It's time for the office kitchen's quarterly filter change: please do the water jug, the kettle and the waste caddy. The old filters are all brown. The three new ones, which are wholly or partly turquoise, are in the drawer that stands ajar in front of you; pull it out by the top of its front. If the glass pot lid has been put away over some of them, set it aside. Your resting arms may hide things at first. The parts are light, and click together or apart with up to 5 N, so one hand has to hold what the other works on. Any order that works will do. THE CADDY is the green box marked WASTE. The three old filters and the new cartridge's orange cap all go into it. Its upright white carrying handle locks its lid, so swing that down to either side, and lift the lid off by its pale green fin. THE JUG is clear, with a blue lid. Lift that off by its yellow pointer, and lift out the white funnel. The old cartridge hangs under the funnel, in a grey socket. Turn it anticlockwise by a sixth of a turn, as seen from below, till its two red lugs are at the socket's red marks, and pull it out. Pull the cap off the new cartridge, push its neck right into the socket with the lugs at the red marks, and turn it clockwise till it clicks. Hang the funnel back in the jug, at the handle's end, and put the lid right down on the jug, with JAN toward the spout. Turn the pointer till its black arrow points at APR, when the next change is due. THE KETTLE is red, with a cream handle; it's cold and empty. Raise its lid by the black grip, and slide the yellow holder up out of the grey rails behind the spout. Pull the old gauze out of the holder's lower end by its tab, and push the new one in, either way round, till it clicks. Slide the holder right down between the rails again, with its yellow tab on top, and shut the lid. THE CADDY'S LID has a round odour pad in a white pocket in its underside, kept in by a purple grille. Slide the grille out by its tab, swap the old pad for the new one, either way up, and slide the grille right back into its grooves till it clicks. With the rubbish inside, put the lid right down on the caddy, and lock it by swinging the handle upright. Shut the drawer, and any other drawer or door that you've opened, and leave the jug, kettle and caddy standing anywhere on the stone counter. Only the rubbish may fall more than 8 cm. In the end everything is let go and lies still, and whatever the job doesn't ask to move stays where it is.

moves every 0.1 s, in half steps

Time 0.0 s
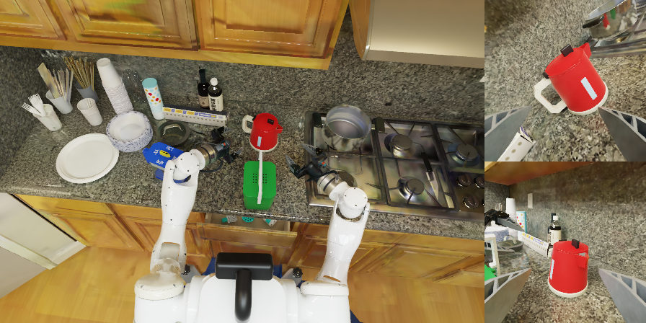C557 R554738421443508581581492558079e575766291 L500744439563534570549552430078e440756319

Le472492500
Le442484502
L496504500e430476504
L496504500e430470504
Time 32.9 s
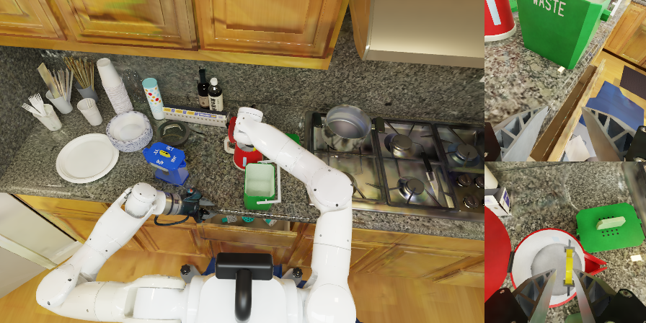C557 R516743433512587547597500476018e563680342 L478769369576562519537482409039e384718286

L491520473516522527500
L489514472516522527500
L489512472516522527500
L487510476518520528500
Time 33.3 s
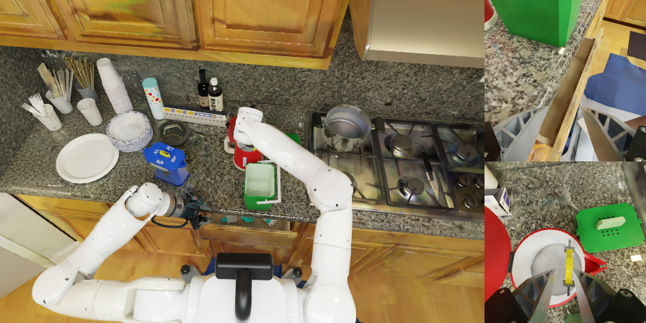C557 R516743433512587547597500476018e563680342 L475773365564575517526500403039e383715287

L488506474518518528500
L486506474517518530500
L486506476517518530500
L489508479518518528500
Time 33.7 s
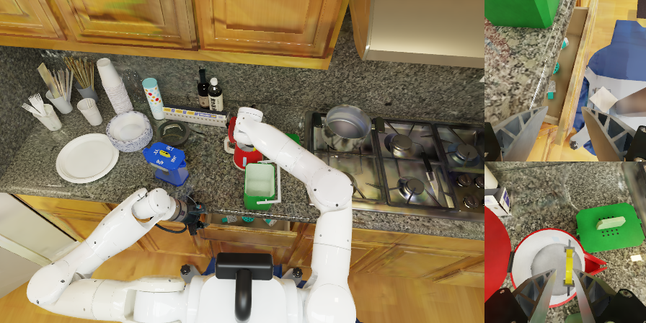C557 R516743433512587547597500476018e563680342 L471774361549585521513517402039e382711287

L488512481518516528500
L492518482518516528500
L495522485516516527500
L500528489513516522500
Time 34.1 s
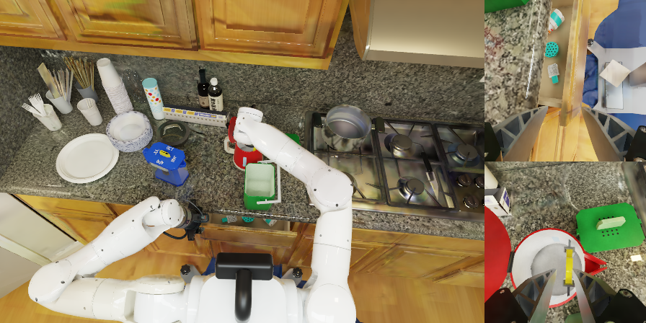C557 R516743433512587547597500476018e563680342 L467779360533590528498530405039e382712288

L504530495512514519500
L506528496507508511500
L514522497501506503500
L507514498
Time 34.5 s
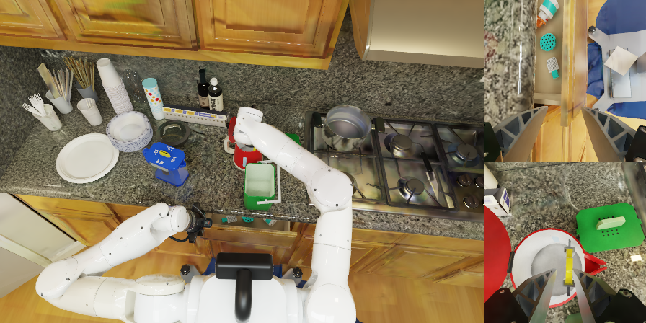C557 R516743433512587547597500476018e563680342 L467784360527591531491534406039e384716290

L507514498
L504514500
L504516500
L504516500
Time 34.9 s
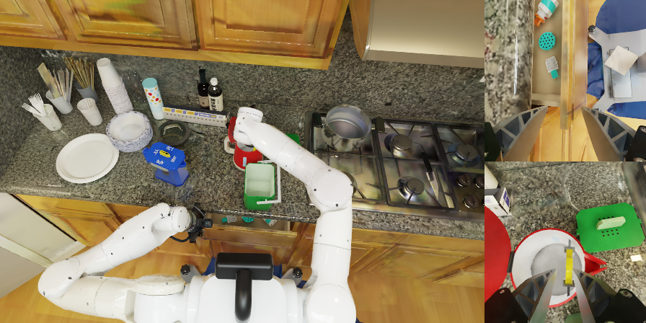C557 R516743433512587547597500476018e563680342 L467786361527591531491534406039e384717291

L506516500
L507516498500502500500
L506512496
L506506496
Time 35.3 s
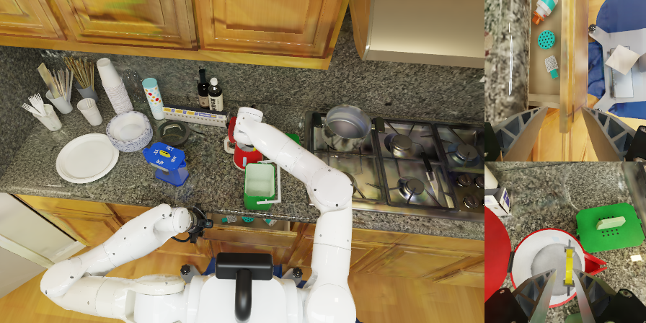C557 R516743433512587547597500476018e563680342 L467789362527591531491534407039e385718291

L504502495
L506500496
L506500496
L506500496
L503500497
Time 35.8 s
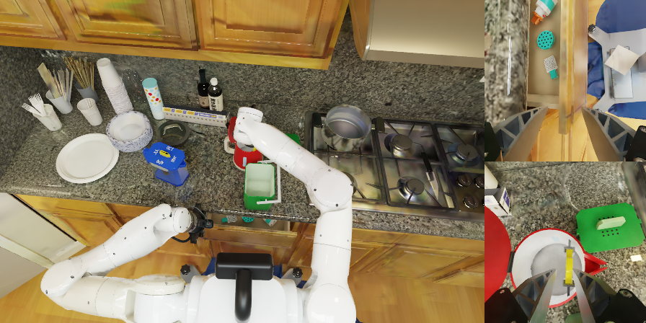C557 R516743433512587547597500476018e563680342 L467789362527591531491534406039e384719291

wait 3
R504512500501504498500 L496522500507500498500
R508524501503506499500 L489544500515500499500
R508532501 L491558497508500501500
R508530503 L503556499
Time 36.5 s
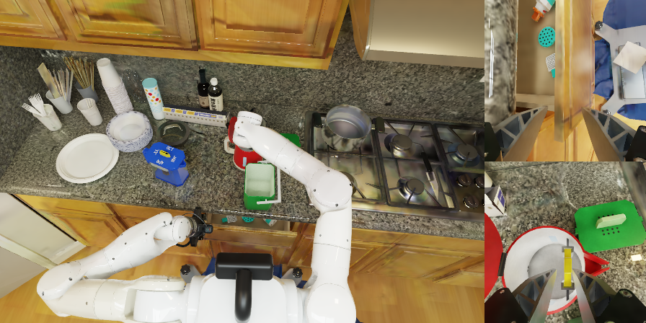C557 R517747434513587548596500473018e563682342 L467796363528588537490541410039e384718288

R508524507 L505540498492498499500
R507522509501502498500 L506530485485500499500
R507518509 L500518477481500499500
R502518507 L497514461477500500500
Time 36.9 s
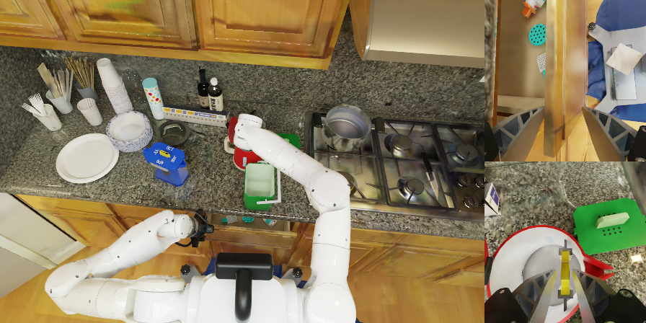C557 R518751435514586548596500473018e563684343 L467801361529591529490533406040e385722289

R504514508 L495512443471502498500
R504514508 L494508434468502495500
R503510503 L491504431469502491500
R502506501 L490502435473500486500
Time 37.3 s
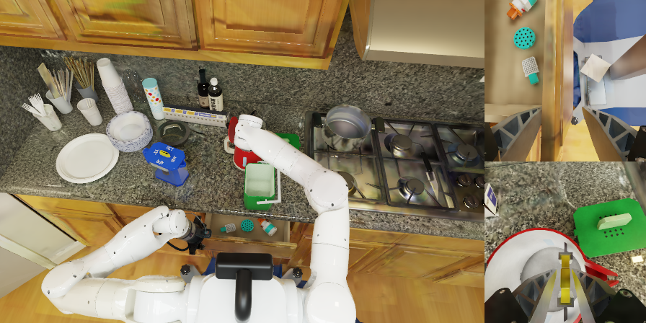C557 R518753437514586549596500473018e562685343 L467801348535593510490514402041e384719289

R501504498 L489504438476500483500
R501504498 L487504436480500480500
R501504498 L487506438482498480500
R501504498 L485506437480498484500
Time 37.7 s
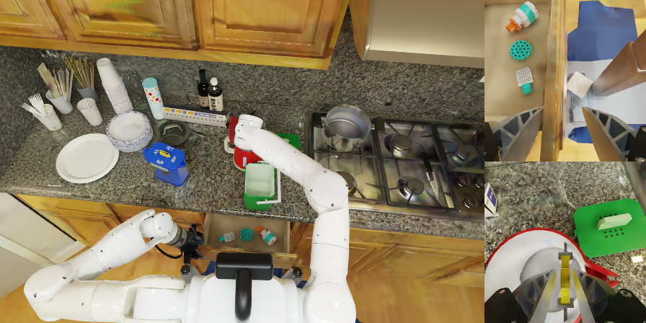C557 R518753437514586549596500473018e562685343 L467801337549587498490503401041e381707284

R501504498 L485508441482498485500
L486508446484498486500
L486508446484500486500
L486508446484500486500
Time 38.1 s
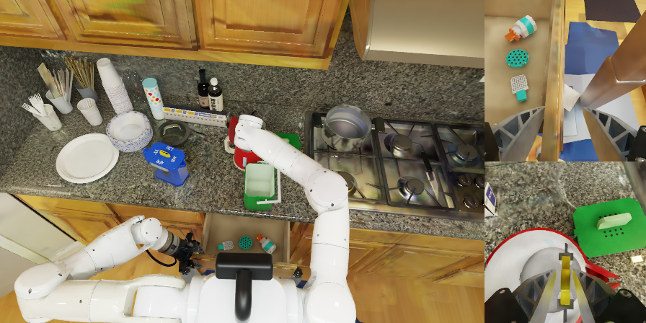C557 R518753437514586549596500472018e562685343 L466801328560579490490496401040e381699282

L486508452485498488500
L488508457486498491500
L490506464488498491500
L490506469490500492500
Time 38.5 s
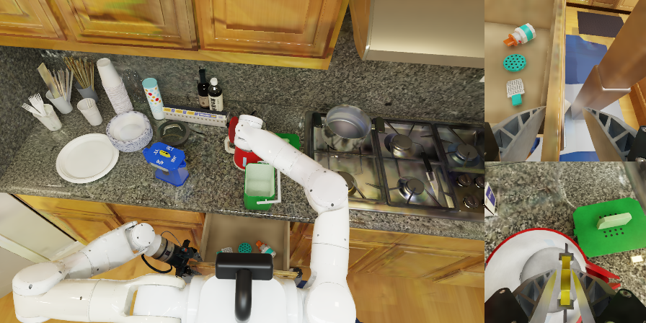C557 R518753437514586549596500472018e562685343 L465801321567573485490489401040e381695282

L491506473491500495500
L493504478492498497500
L492504480492498497500
L494504483494500498500
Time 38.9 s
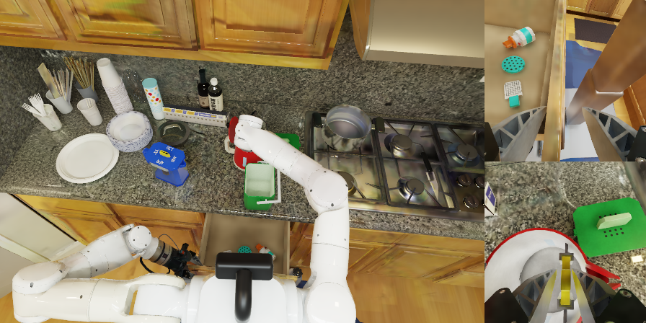C557 R518753437514586549596500472018e562685343 L465801318570570483490486401040e381695282

L494504483495500496500
L494504481493500495500
L494504481492500497500
L495504485
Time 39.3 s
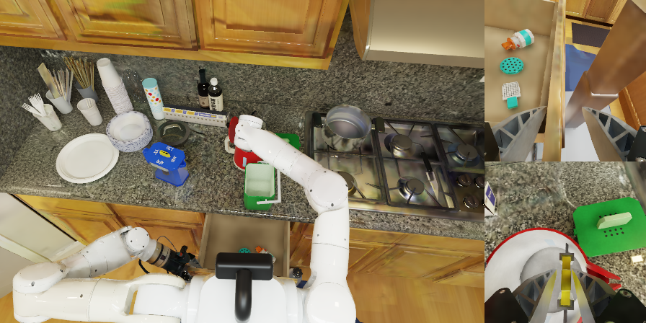C557 R518753437514586548596500472018e562685343 L464801315572567481489484402040e381695282

L496504492
L498502495
L498502495
L498504495
L498504495
L498502495
L497502497
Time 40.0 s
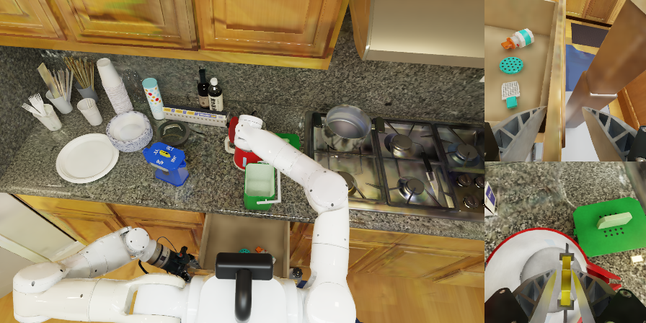C557 R518753437514586548596500473018e562685343 L464801315572567481489483402040e381695282

hold
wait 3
R500498500500500500483
R500498500500500500483
R499498502500500500492
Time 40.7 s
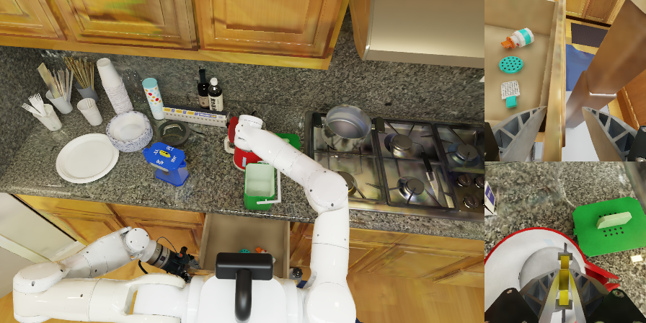C557 R518753436514586548596499472010e562685343 L464801314572567480489483402040e381695282

R499498502500500500492
R500498500500500500492
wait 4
Le499506487
Le498516478
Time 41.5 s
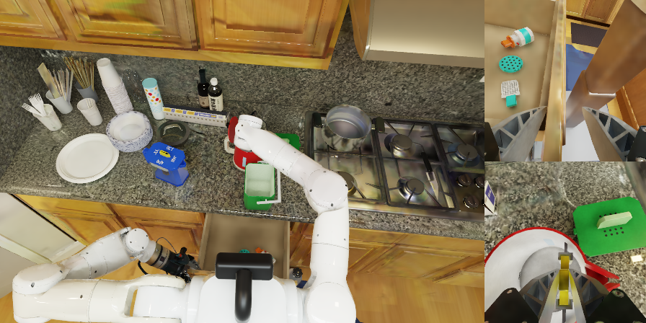C557 R518753436514586548596499473010e562685343 L463802313571567480490482402040e381696281

L502498505e499520474
L505496515e498520476
L504494518e500522477
L505496517e499524474
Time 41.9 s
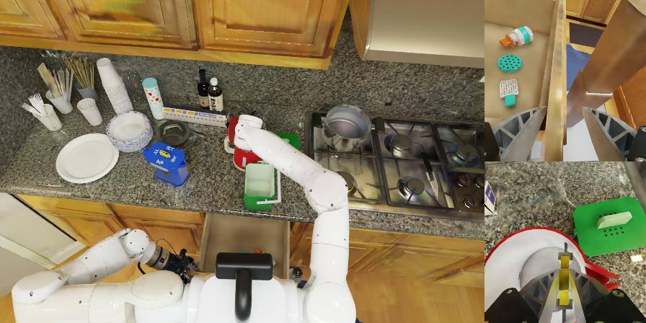C557 R518753436514586548596499473010e562685343 L464802312572567479489481402040e380699277

L504494518e501528468
L503494516e502540460
L502494511e507560447
L505496510e511580436
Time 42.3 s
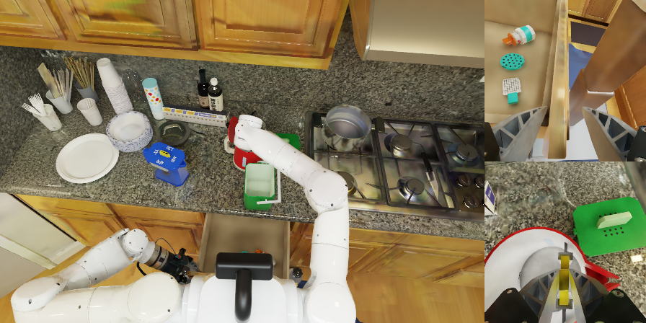C557 R518753436514586548596499473010e562685343 L462802313571568480490481402040e381702274

L511494510e518598428
L517494511e520598435
L527494512504502495500e517586453
L531494514505502493500e515570471
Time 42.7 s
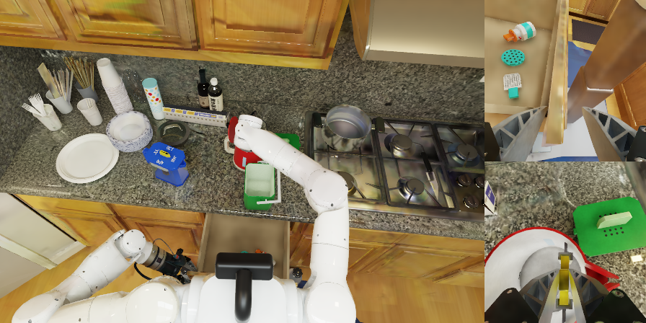C557 R518753436514586548596499473010e562685343 L461802313570568481491481402040e382709266

L529494513505504493500e510548489
L517494511
L509496505
L508498501
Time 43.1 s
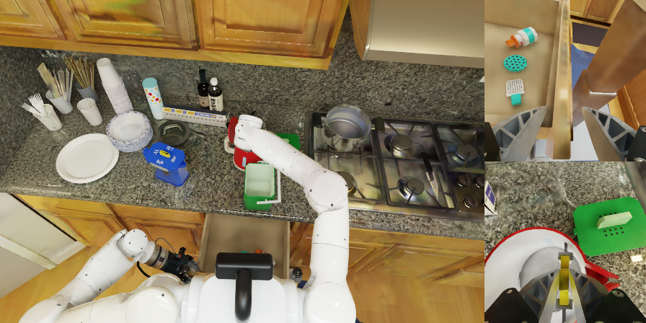C557 R518753436514586548596499473010e562685343 L463802314572567481491483402040e383714264

L508498501
L508498501
L504498501
hold
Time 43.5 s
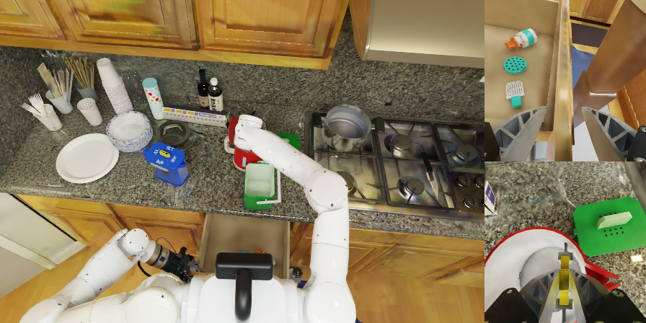C557 R518753436514586548596499473010e562685343 L464801314572567481490483402040e383714265

hold
hold
hold
R500486500 L486486510499500502494
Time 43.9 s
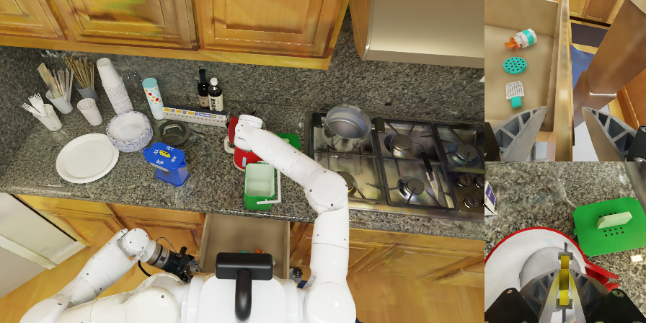C557 R518753436514586548596499473010e562685343 L463801314571567480489483402038e383714265

R500472500 L471472521499500502494
R499456502 L461454537501498496500
R499450502 L456444539501500492500
R499432502 L481440563501502485500
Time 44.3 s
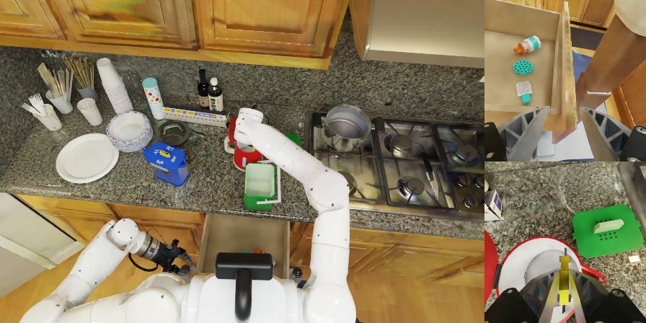C557 R518744436514587548596499473010e561681342 L457791321574563479488482402034e383712268

R499420502 L506440588503504480500
R500422504e489482496 L517456581504506484500
R499434504e488488498 L518472566502504490500
R497442501 L521478554496504492500
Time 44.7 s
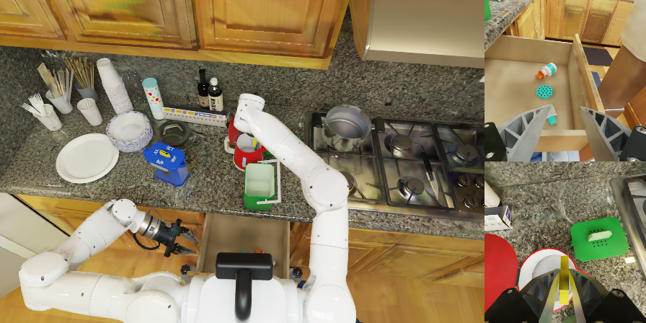C557 R518730436514587548596499473010e559677341 L461781337582553479484487402034e382696291

R497464501 L511494528496504499500e517470564
R503468499504498508492 L517494530500504496500e516490549
R505464493504492512492 L528480545500502487500
R507452494506490513492 L531478554500502489500
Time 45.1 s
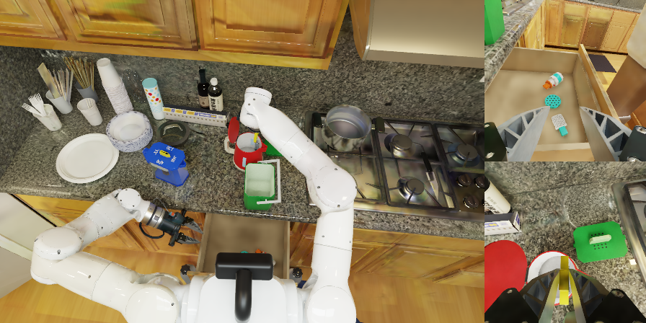C557 R519722436508586550597505476010e564675340 L466777345584549477481488403034e387691304

R503466491505488515492 L533478550499502491500
R505480487506484517492 L534476553502502490500
R511486487506486517492 L531476550503500491500
R510494484507486515492 L531474548505498491500
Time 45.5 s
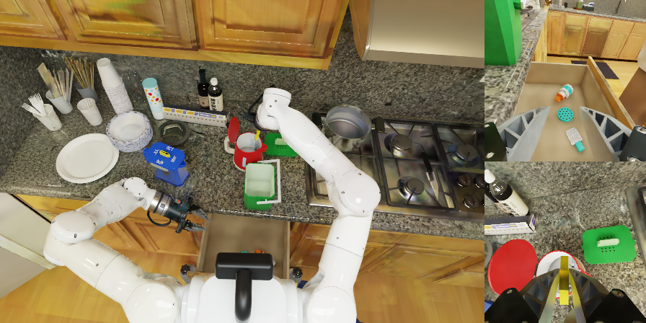C557 R520717434493584554597518486010e577675336 L472772356588543478480490402034e392690314

R506500483506484517492 L533466550505496491500
R511504483506486517492 L533464550505496491500
R512504485506486517492 L531460550509492493500
R508506484506486517492 L531456548511488493500
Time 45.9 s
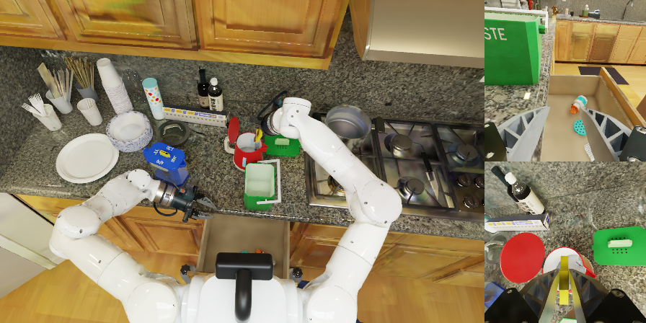C557 R522717430476579557595530498010e590680331 L478765366591539485485496401034e394689317

R510506484506486517492e554544475 L531448548514488492500
R506504489503490510492e533534486 L519464528508492495500
R506504489504492512492 L518462528510490495500
R505502487507488515492 L522452538515484495500
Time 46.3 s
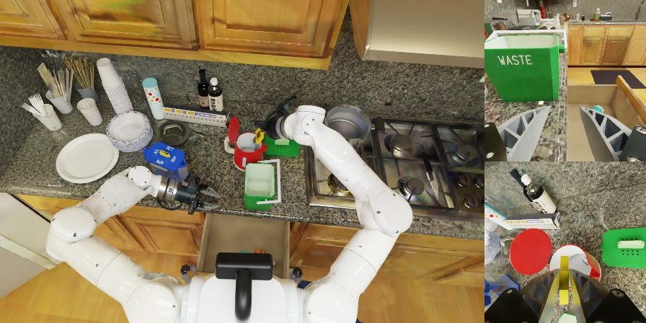C557 R523717428464573558592539507010e598686327 L483757374593537495493504400034e393687315

R516506487506488517492 L527442544517482495500
R506506489502492511492 L518458526510490495500
R506506489503490510492 L519458528512492496500
R505502487505486515492 L523454541515486495500
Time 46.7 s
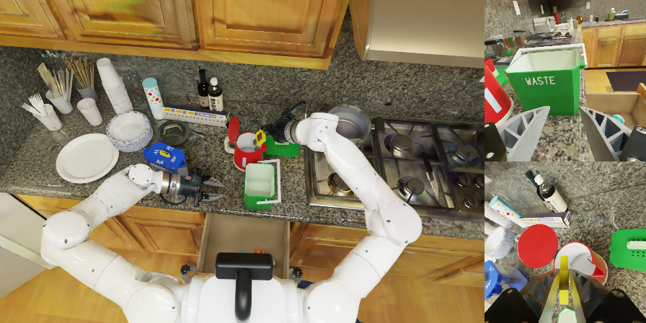C557 R525717425452567557586547517010e605691322 L487749381593535508503513401034e391685311

R516504487506488517492 L528442546517486494500
R510506491503492510492 L518462528512492496500
R506506489502492511492 L519464528512492496500
R504500489506488517492 L523458541515488493500
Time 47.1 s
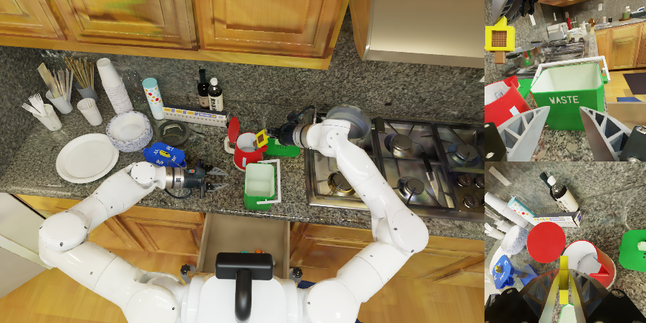C557 R526717423441559555580555526010e609695317 L491741389593531519512523403034e391684311

R515506488506488517492 L530448547520488492500
R509508493503492510492 L520466527512492496500
R510506491504490512492 L524468528512494496500
R510502484506486519492e518510475 L529462543515490495500
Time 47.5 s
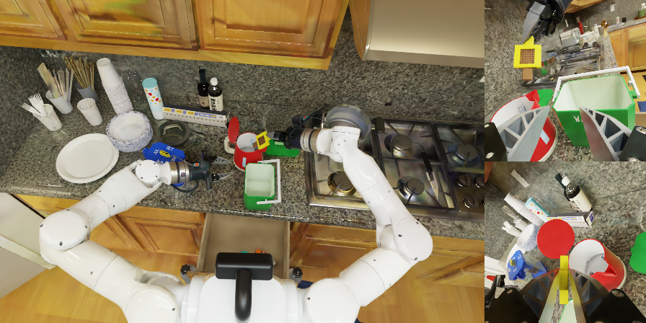C557 R527717420430550552570562535010e613699313 L495733398592525529520532408034e392683312

R519508490503490516492e515504476 L527466536515492495500
R517510489505488515492 L526478522510494495500
R514504486508484520492 L527486520508494496500
R519510488504488518492 L531486520508496496500
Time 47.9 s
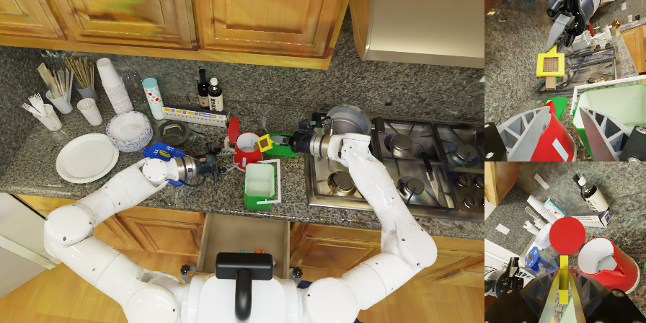C557 R530717417420538546558568545010e615701309 L500728404591520536526539412034e394682315

R516508491503490514492 L531486520508496496500
R510504497504494508492 L519492511505498498500
R510504497503494510492 L516496508504498500500
R509502493504492512492e501496496 L517498511
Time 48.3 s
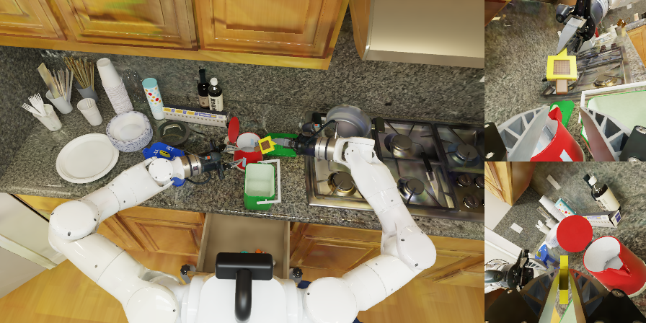C557 R531717415414530541549571551010e616703308 L504727407591517539529542414034e396681317

R510506497501496509492e501492498 L516498504
R508510501 L513500505
R504504501 L512500509
R503502503 L515500506501498498500
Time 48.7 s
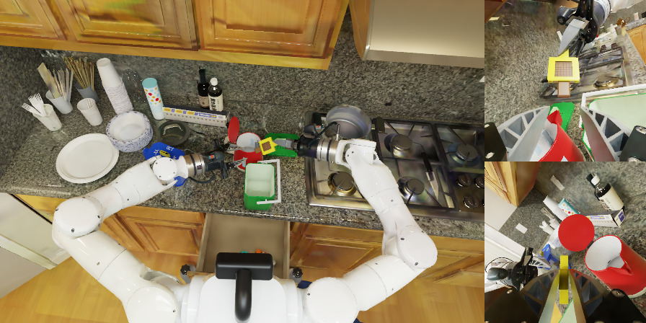C557 R532718415413528540546572552010e616702308 L507727408590517539529542414034e398680320

L515500506
L516502504
Re500486500 L516500504503500499500
Re500484500 L509498505
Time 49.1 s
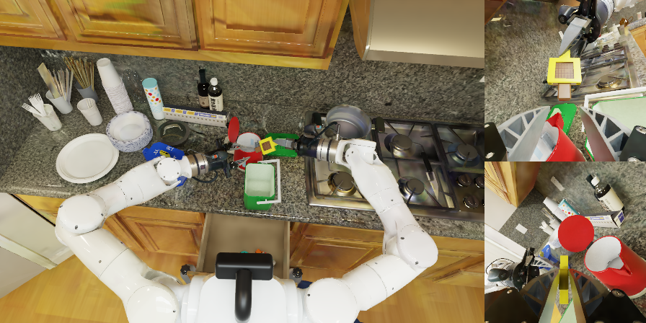C557 R532718415413528540547572552010e616701308 L509728409590516540530543415034e399680321

L504500500
hold
hold
hold
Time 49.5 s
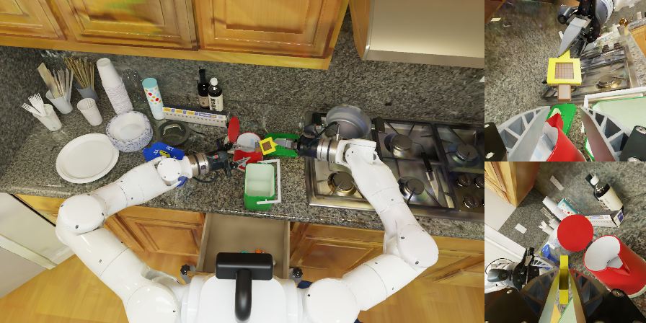C557 R532718415413528540547572552010e616701308 L510728409590516540530543415034e399681322

hold
hold
hold
hold
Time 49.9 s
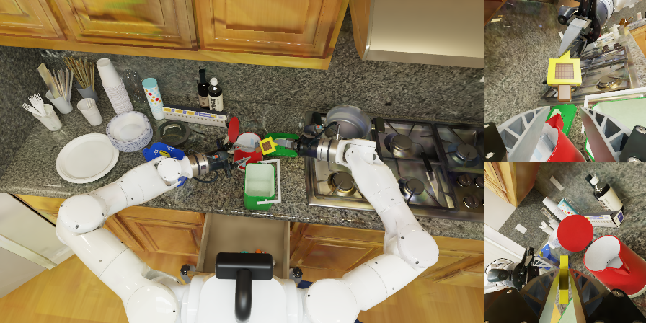C557 R532718415413528540547572552010e616700308 L510728409590516540530543415034e400681322

L517500506
L529502513498500499500
L524502509
L518504509
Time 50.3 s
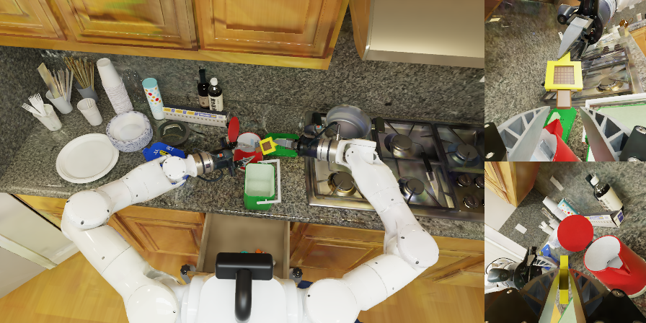C557 R532718415413528540547572552010e616700308 L514728411590516540530542415034e402680325

L519504511
L521506508
L511504504
L509504505
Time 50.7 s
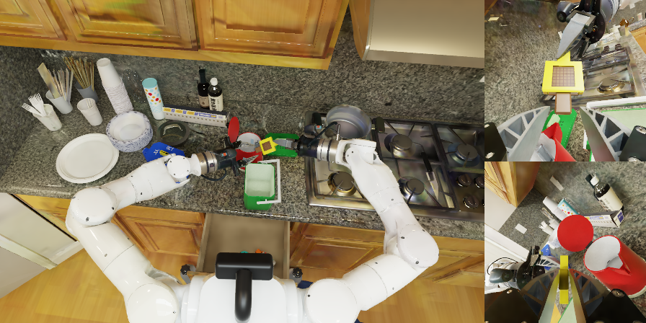C557 R532718415413528540547572552010e616700308 L517728412590516540530542415034e405680327

L512502509
L514504507
L512504507
L511504506
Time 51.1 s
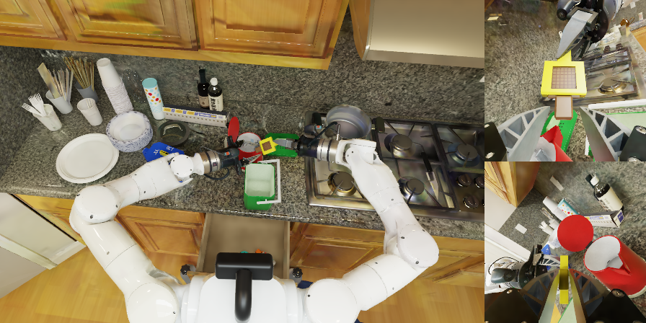C557 R532718415413528540547572552010e616700308 L520729413590516540530542415034e406680328

L505502504
hold
hold
hold
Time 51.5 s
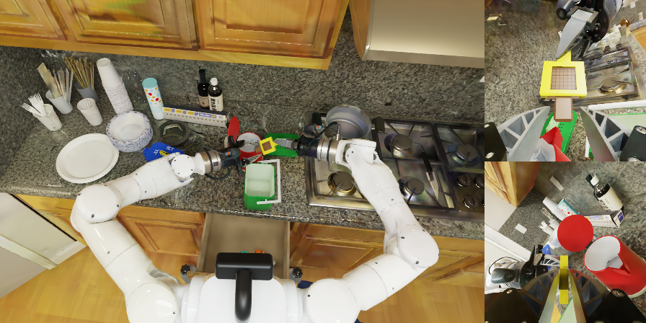C557 R532718415413528540547572552010e616700308 L520729413590516540530542415034e407680329

L499500502499498502466
L499500502499498502466
L503498499500500500480
L500500500500500500482
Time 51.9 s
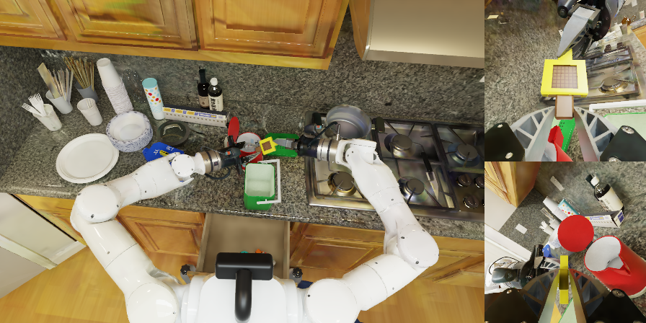C557 R532718415413528540546572552010e616700308 L520729414590517540530542415019e407680329

L500500500500500500482
L500500500500500500482
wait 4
L490508498
L479514499
L468522499
L463526501
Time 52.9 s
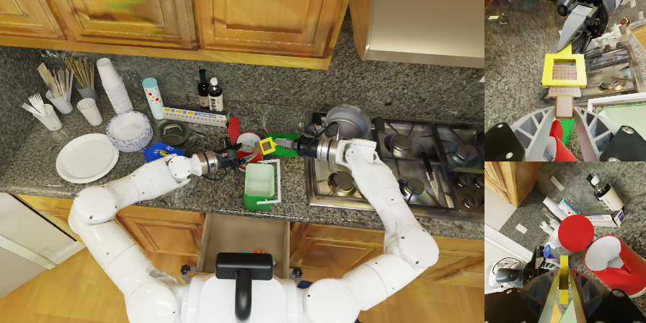C557 R532718415413528540546572552010e616700308 L516731413590516540530543415019e405681328

L468524501
L480516501
L484514503
L483512500
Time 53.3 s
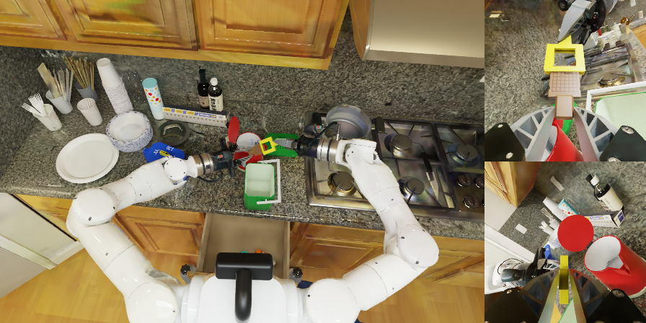C557 R532718415413528540547572552010e616700308 L513733413590516540530542415019e404683327

L480514501
L483512500
L485512501
L485512501
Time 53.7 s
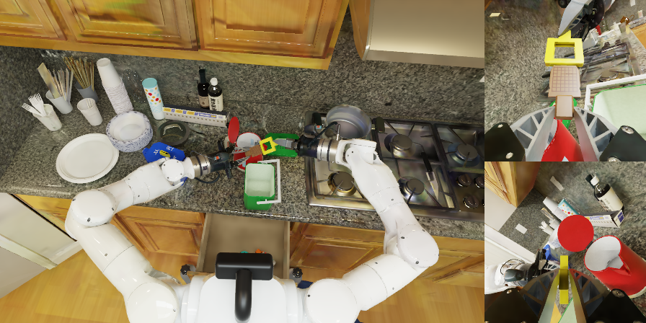C557 R532718415413528540547572552010e616700308 L510735413590516540530542415019e403684326

L485510501
L490506503
L495504502
L497504501
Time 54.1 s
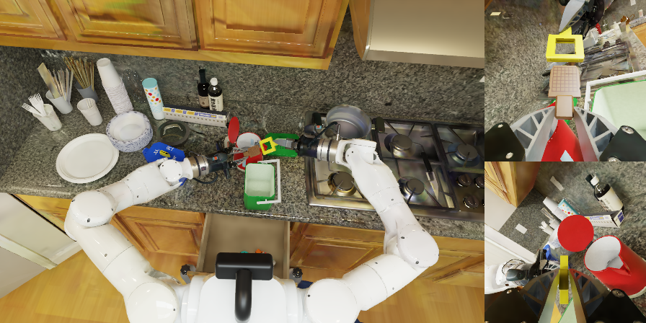C557 R532718415413528540547572552010e616700308 L509736413590516540530542415019e402684325

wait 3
L478514490495500509490
L460528481489498519490
L481506470486496527490
L515480459483498530490
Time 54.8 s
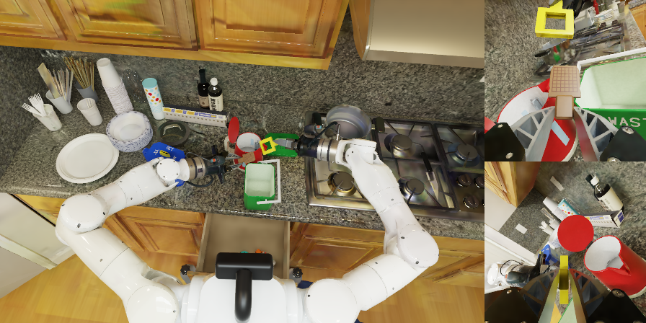C557 R532718415413528540547572552010e616700308 L504742409585535540526537411019e400679321

L537462452485502529490
L536464456485500531490
L536468456485500531490
L536466454485502531490
